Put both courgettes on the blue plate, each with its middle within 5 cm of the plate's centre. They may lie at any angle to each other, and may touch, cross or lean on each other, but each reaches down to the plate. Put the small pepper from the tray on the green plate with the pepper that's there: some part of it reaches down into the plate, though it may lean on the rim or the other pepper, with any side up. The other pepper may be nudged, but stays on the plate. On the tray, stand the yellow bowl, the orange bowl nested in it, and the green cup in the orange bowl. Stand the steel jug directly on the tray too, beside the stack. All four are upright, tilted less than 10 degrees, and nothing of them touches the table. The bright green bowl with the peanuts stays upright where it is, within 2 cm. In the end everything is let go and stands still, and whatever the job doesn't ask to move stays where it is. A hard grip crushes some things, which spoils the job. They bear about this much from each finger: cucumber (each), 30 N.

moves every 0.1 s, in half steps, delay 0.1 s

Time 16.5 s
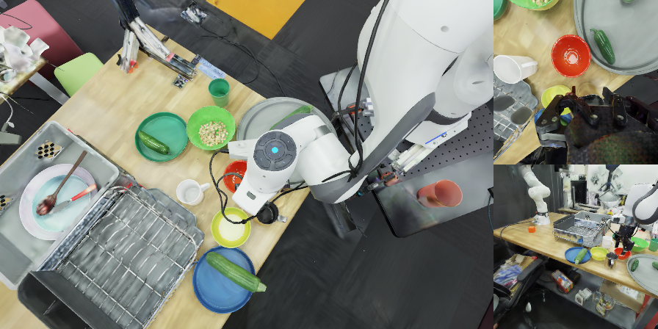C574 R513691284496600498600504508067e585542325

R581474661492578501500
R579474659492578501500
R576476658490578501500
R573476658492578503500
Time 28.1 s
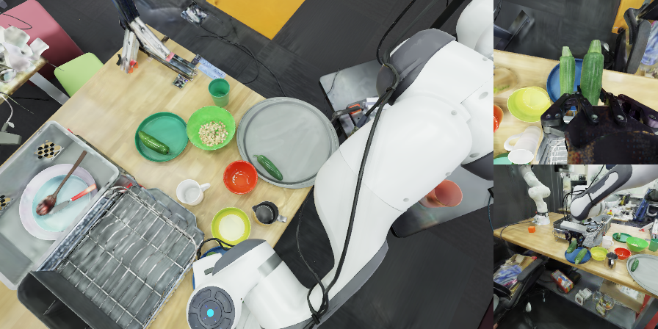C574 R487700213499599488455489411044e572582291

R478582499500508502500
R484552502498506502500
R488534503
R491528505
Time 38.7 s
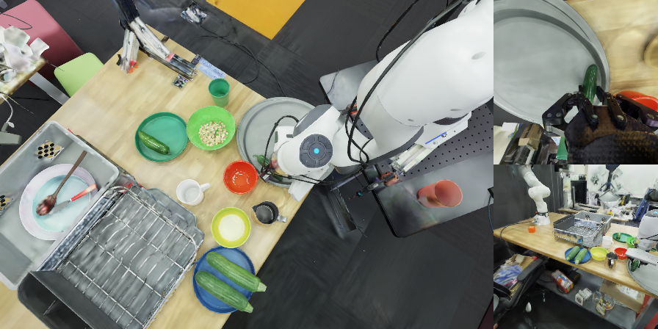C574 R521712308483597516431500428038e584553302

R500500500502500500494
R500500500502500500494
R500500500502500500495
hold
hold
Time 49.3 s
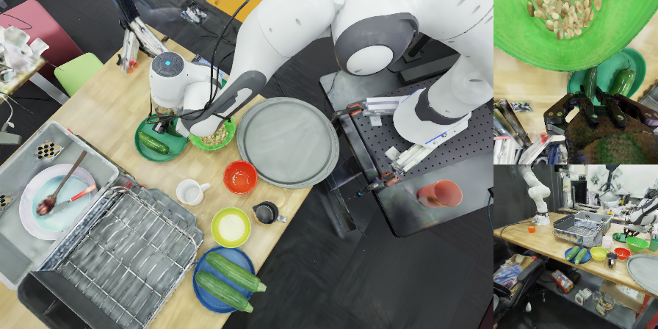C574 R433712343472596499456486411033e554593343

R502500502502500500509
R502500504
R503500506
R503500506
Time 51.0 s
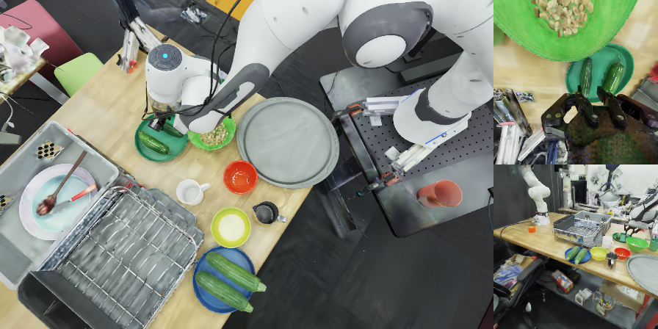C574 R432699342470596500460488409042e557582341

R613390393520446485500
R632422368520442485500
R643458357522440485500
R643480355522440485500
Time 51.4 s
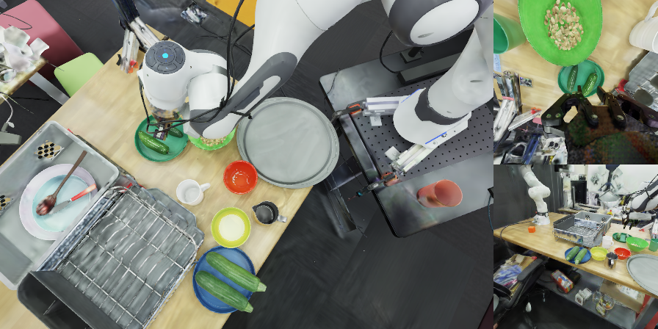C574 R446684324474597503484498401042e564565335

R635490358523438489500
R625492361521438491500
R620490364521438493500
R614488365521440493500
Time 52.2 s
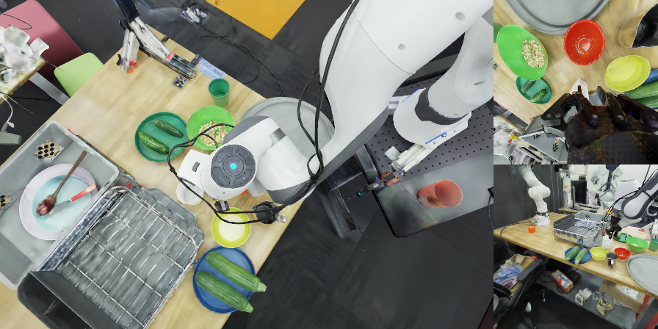C574 R482685277479597509540517410042e578551316

R602490364525440493500
R600496364525440493500
R585514378523444493500
R571532392521448493500
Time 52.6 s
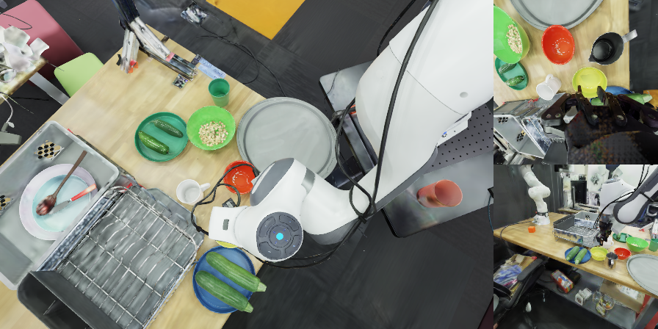C574 R499686256479597514564524427042e583550308

R538550431516464496500
R507564463510478497500
R484550484506488497500
R471532492504492499500
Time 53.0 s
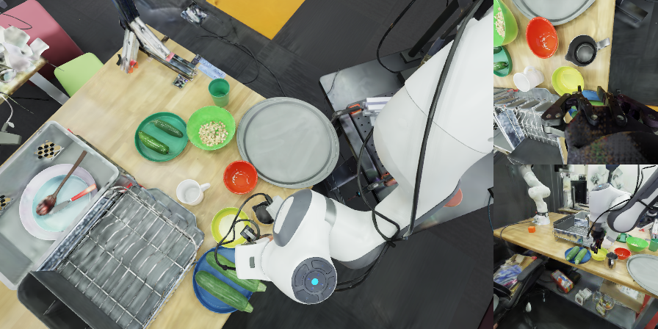C574 R508692248480597517574526438042e584552303

R466514488502494502500
R468504484500494502500
R472502483500494502500
R474502483500494502500
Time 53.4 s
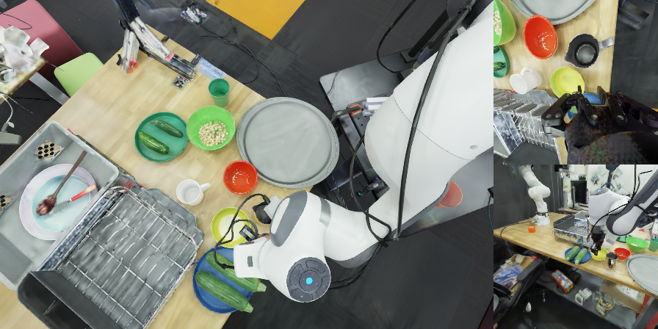C574 R507694248480596517574527438042e582554302

R478504487
R487506492
R494506497
hold
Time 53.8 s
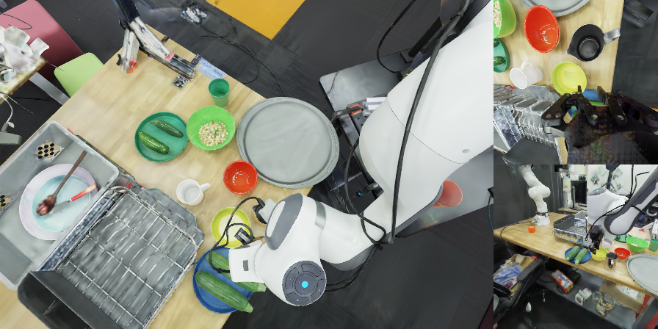C574 R504694247478596517575527440042e581556302

hold
R504496501
R504496501
R504496501
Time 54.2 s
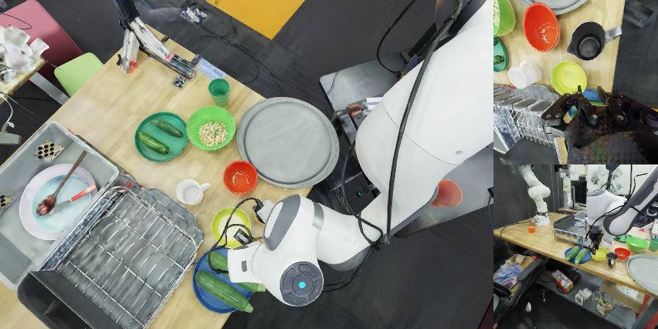C574 R504695247479596517575527440042e581556301

R504496501
R502496502
R502496504
R502496504
R502496502
R502496502
R502496502
R502496502
R502496502
R502498502
R504498501
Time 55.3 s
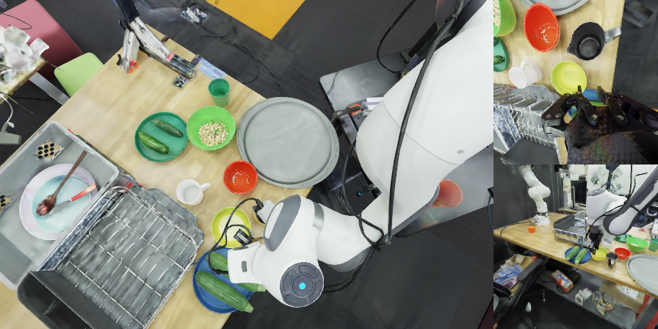C574 R504694247479596517575527440042e581556302

R504500501
R504500501
hold
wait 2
R496518502
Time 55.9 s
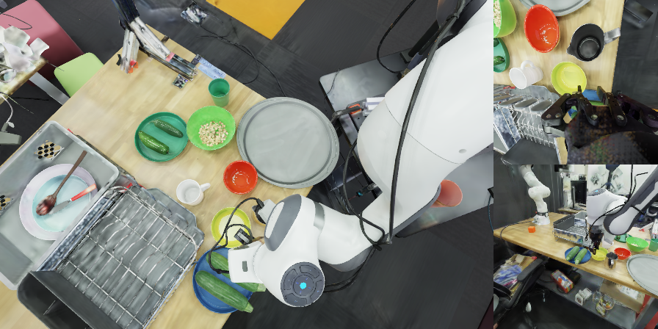C574 R504694247479596517575527440042e581556302

R493536505
R485562508
R477584511
R472590506
R469586498
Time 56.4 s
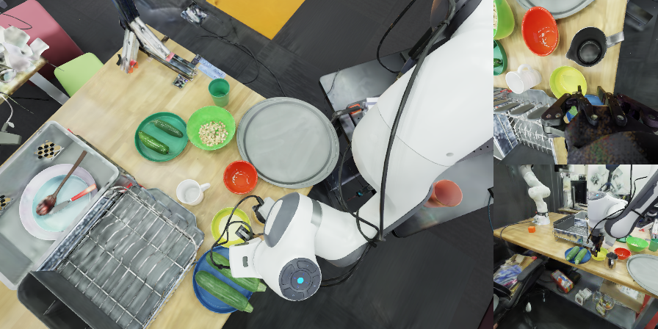C574 R505700250480596519576527440042e579558301

R470562490
R472540483497500504500
R474524483497500504500
R476516483495500505500
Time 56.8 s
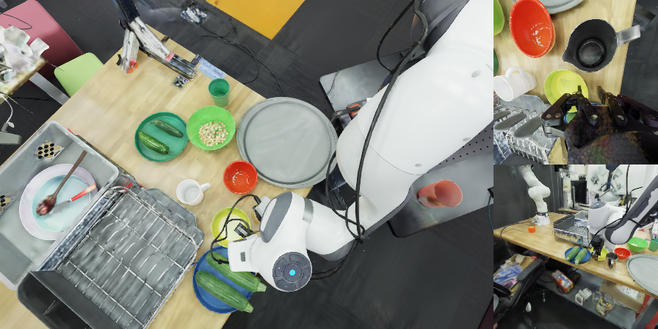C574 R504707251481596519576527440042e576563300

R478516485497500504500
R480518486
R482518488
R489516491
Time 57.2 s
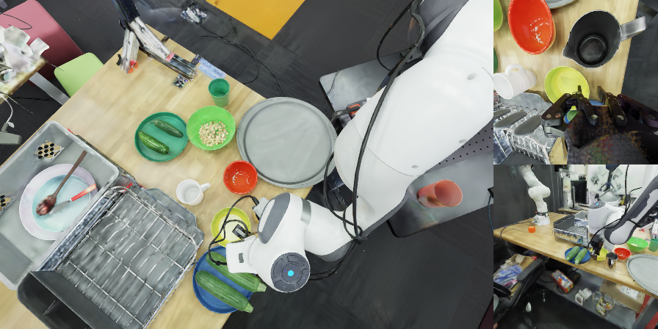C574 R502707250480596518576527440042e576564299

R493510495
R498502496
hold
R500494500
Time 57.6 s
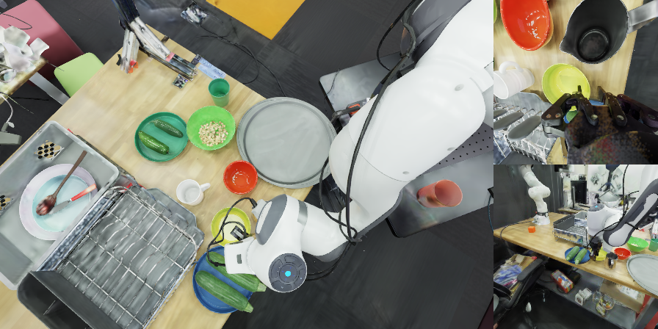C574 R501709249479596517575527440042e575566298

R502494502
R502496504
R505496505
R504496503
R504496503
R504496503
R504496503
R504496503
R504496503
R504496503
R504496503
R504496503
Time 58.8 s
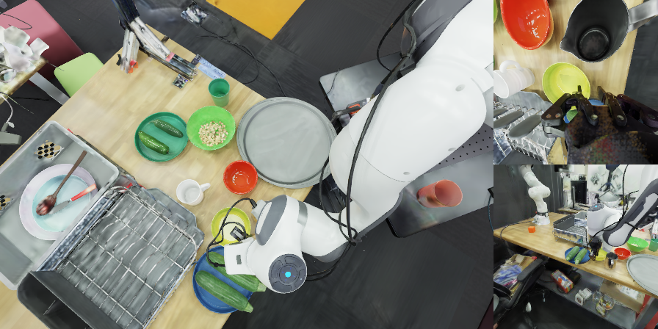C574 R500709249479596517575527440042e575566298

R502498504
hold
hold
R500500500500500500460
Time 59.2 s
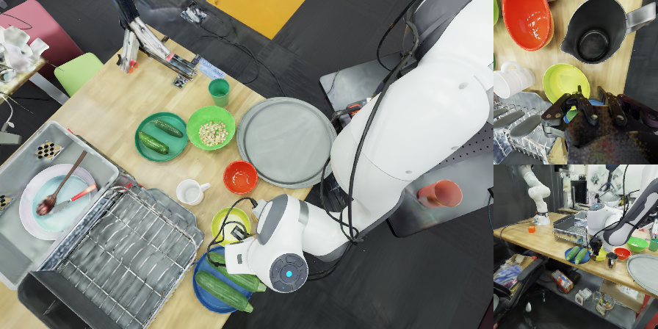C574 R501709249479596517575527440042e575565298

R500500500500500500460
R498500500500500500462
R498500500500500500472
R498500500500500500482
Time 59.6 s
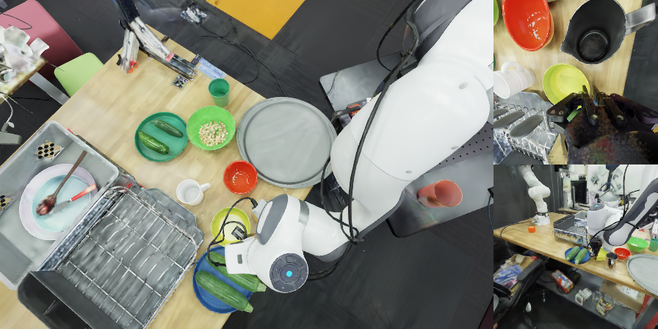C574 R501709249479596517575527440014e575565298

R500500500500500500492
R502486504
R503470506
R505446507
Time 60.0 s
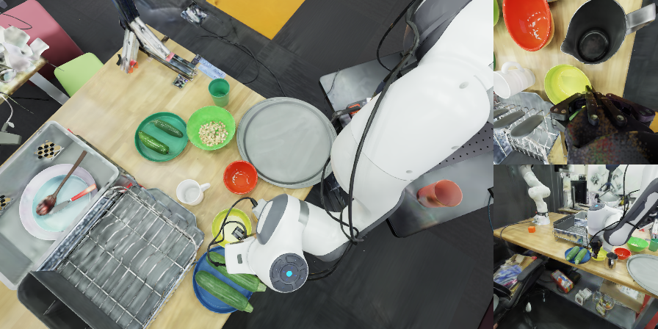C574 R501708249479596517575527440004e576564299

R505424507
R507424507
R509430505
R513456504
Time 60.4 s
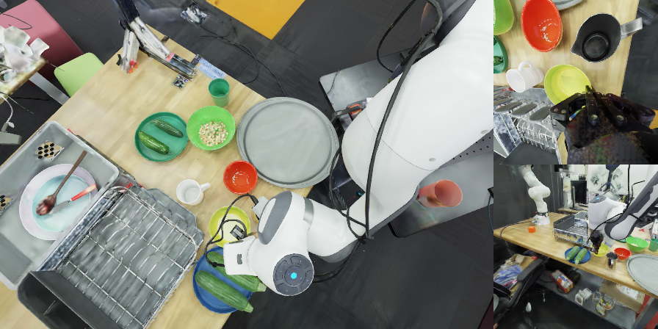C574 R500699250477596518574529440004e578559301

R514478502499498494497
R512496502497498492497
R512504498497498492497
R510504497497498492497
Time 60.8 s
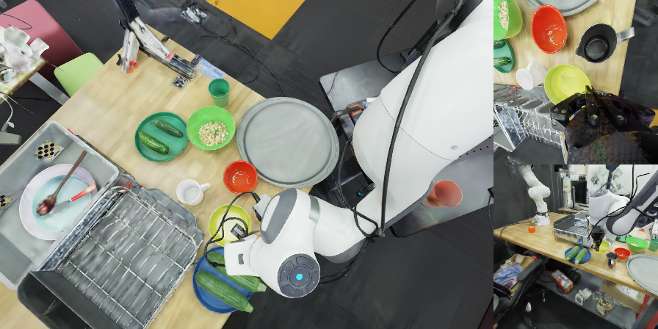C574 R501695251476595518574530440004e580556302

R507502495497498494497
R503500496
hold
hold
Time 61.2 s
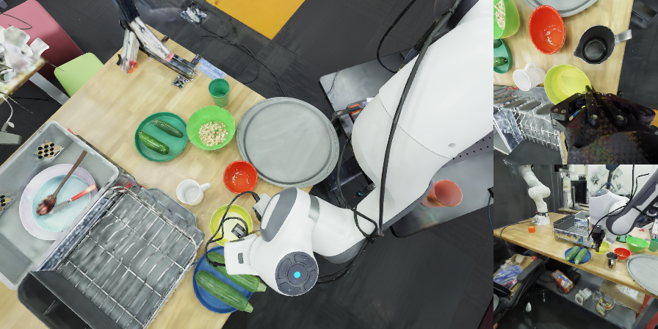C574 R501695250478596517575528440004e580556303

hold
hold
hold
R500480502500508500497
R501462506500516500497
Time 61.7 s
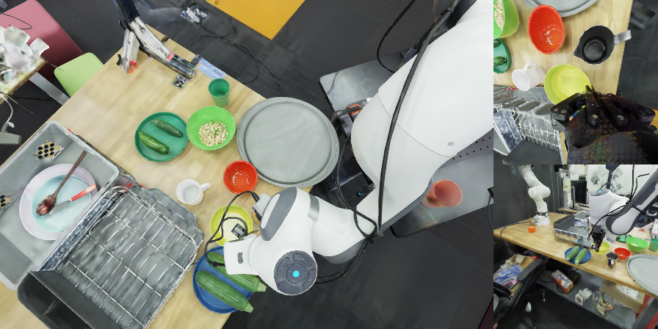C574 R502695250479596517575527440004e580555303

R506436533500530500497
R514416559500542502497
R527420601500554502497
R539432636500564502497
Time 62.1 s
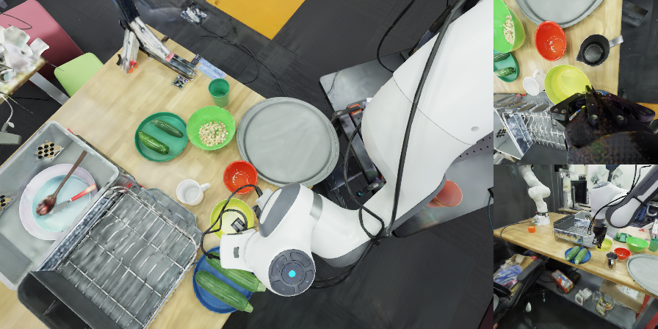C574 R502686256483597520565526428004e584550307

R547456663502568502497
R552474675502570502497
R554488675500572502497
R554492671501572504497
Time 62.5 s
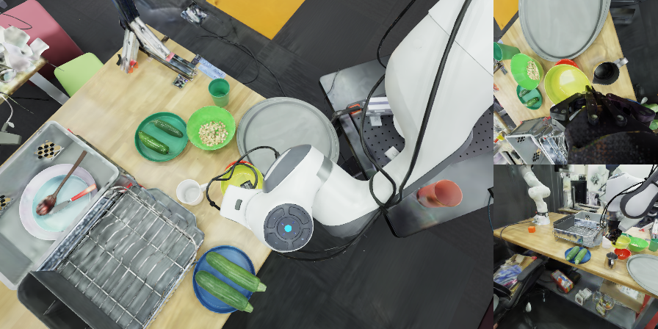C574 R507681280491596525538527411004e590542315

R553494667499572504497
R551496663499572504497
R546512657499572506497
R541528652499572506497
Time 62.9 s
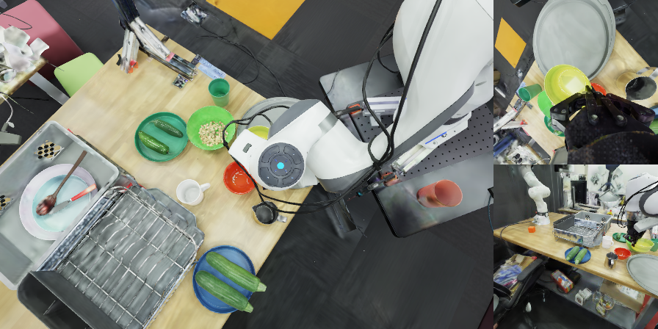C574 R514681304501596528509528404004e593537321

R534568627499570508497
R528600605497570508497
R515620567499556508497
R501634536499544506497
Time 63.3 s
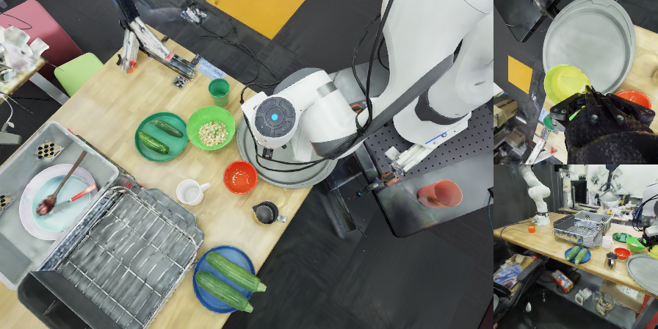C574 R522691326510596526473528408004e590538325

R489618511501528506497
R480598501501516504497
R473564497503510506497
R469536498503506506497
